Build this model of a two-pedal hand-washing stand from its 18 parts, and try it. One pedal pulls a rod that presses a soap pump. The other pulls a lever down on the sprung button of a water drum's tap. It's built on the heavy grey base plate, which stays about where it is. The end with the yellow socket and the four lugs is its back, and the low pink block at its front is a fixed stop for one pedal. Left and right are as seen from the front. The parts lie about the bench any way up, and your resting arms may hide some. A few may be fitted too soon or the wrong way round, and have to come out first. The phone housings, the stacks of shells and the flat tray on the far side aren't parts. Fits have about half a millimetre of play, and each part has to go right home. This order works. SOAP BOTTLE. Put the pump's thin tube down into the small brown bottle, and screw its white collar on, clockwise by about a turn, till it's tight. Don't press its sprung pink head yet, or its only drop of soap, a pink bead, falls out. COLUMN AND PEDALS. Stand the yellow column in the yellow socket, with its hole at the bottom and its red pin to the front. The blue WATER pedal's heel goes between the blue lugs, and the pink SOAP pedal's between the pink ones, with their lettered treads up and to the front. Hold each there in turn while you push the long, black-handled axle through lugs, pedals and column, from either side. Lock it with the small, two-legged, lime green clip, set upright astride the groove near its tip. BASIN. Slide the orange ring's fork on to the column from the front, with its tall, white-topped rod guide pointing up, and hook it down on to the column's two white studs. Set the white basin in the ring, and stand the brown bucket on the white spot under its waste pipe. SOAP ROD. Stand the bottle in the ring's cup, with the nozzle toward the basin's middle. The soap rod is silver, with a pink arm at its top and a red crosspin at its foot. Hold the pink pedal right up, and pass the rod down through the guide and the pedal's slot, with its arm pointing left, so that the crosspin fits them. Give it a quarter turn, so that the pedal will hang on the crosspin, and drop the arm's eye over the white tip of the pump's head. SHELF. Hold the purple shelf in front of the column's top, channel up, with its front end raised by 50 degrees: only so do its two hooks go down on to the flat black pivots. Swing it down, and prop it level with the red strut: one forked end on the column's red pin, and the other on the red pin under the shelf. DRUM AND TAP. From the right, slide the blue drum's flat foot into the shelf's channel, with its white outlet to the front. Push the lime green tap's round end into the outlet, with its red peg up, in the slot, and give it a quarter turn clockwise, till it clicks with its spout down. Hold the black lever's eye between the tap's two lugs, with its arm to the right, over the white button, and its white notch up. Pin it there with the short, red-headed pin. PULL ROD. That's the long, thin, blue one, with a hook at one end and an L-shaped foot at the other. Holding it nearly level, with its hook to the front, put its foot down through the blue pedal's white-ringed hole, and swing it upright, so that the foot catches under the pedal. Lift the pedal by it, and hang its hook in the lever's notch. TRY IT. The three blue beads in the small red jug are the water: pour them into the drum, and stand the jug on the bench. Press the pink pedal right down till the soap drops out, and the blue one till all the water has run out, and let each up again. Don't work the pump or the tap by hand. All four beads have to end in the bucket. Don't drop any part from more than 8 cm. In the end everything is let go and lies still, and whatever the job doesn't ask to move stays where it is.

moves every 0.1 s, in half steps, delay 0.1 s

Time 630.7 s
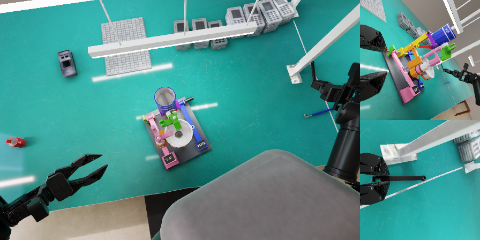C574 R647707354504571571600501493009e606652235 L434680264579528554538548421036e391602190

R505498497501500496492e501500494
R517498487501498484492e504502474
R525494474503494470492e507504448
R525490462507490459492e507502422
R516482452510484451492e509498400
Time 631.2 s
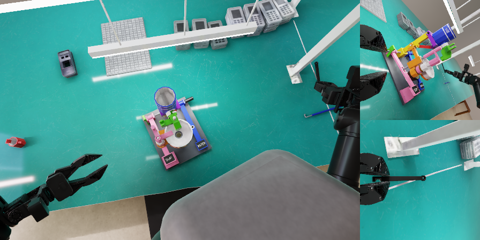C574 R652705351513567573599486495009e607652228 L434680264579528554538548421036e391602190

R493472444513480449492e512488384
R467456442517476450492e514474374
R436446436520470455492e514460371
R408440431521468463492e514448373
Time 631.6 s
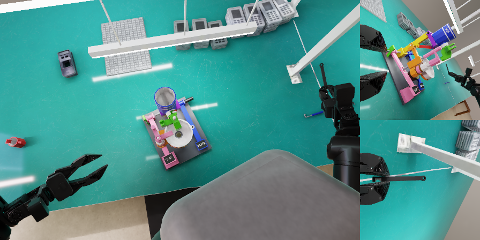C574 R649695342524549584587451504009e609648206 L434680264579528554538548421036e391602190

R391434426521470471492e511438380
R381430427524470480492e508432394
R383434427520472487492e507430410
R400444434515478494492e506436428
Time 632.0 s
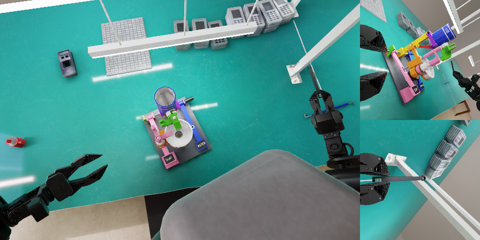C574 R627680329512529595574434510009e612637184 L434680264579528554538548421036e391602190

R421452450513484498492e503450450
R453472468508490499492e501468470
R480490484e500486488
R495498495
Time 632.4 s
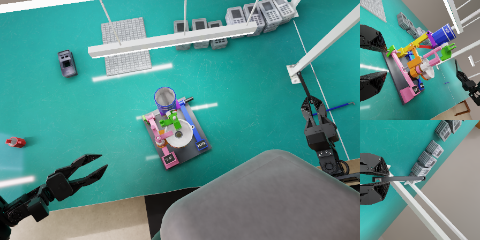C574 R614672320503521598572432512009e612628175 L434680264579528554538548421036e391602190

R496498499
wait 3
R478490512502494498492e505504507
R418464541511478494492e521514530
R340426570522456488492e540528564
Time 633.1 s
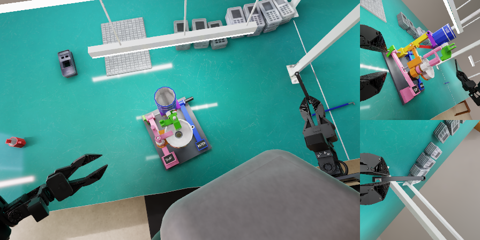C574 R610670321500520598570430514009e614628177 L434680264579528554538548421036e391602190

R268392576532438479492e555534595
R224372550541426473492e562530620
R205368504549418466492e566518637
R218386453552416456492e564500645
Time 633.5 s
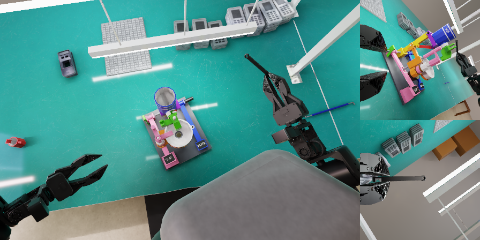C574 R562649332457500590547415522009e624633195 L434680264579528554538548421036e391602190

R252416408553420452492e560480644
R301454382551428450492e552460633
R354490379547438451492e543448615
R407512395540450458492e535446593
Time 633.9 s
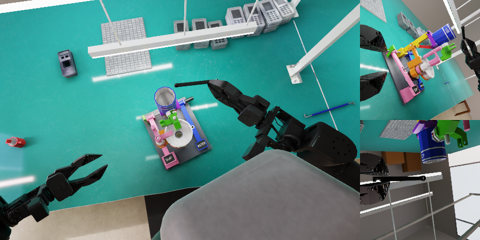C574 R515635313415496553506400502009e636629222 L434680264579528554538548421036e391602190

R447522420530464467492e525452565
R476518453518480479492e514468537
R493508483508492491492e506486515
hold
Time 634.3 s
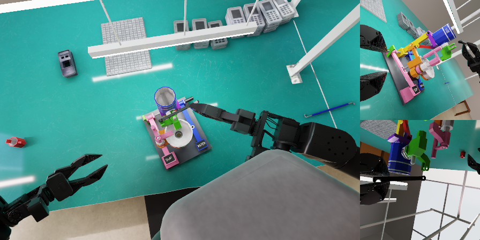C574 R505638299406507533487402483009e640621234 L434680264579528554538548421036e391602190

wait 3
R502504502498502500492
R502508500496502497492
R502510500494502497492
R502504498
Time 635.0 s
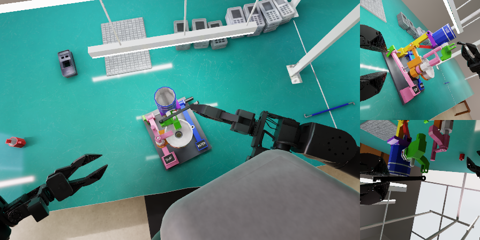C574 R506640299406508533486402484009e641620234 L434680264579528554538548421036e391602190

hold
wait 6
R500504500
R500508500
R500512502
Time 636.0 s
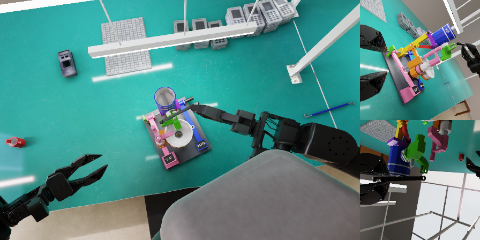C574 R506640299406509534485402485009e641620234 L434680264579528554538548421036e391602190

R500512502
R500510500
R500508500
R500510500
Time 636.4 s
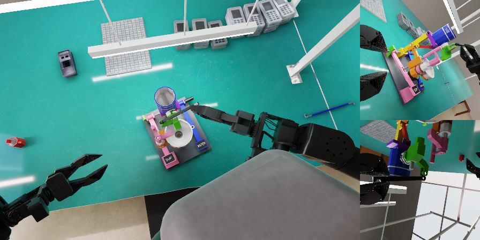C574 R506642299406509534485402485009e640621234 L434680264579528554538548421036e391602190

R500512500
R500512500
R500510500
R498510500
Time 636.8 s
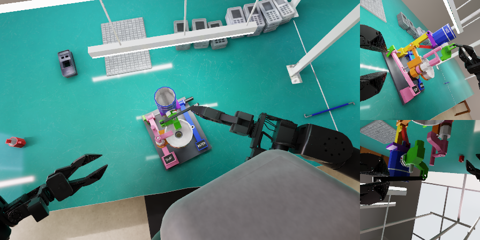C574 R506643299406509534485402485009e640621233 L434680264579528554538548421036e391602190

R498510500
R500506500
R500504500
hold
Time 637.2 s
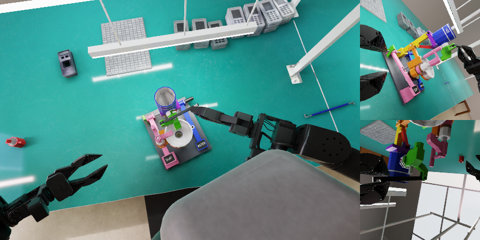C574 R506644299406509534485402485009e640622233 L434680264579528554538548421036e391603190

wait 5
Le500502500
L497506504500498500500e500504498
L493514507498496502500e502506498
L486520512495492503500e503506494
L481524515493490505500e503506492
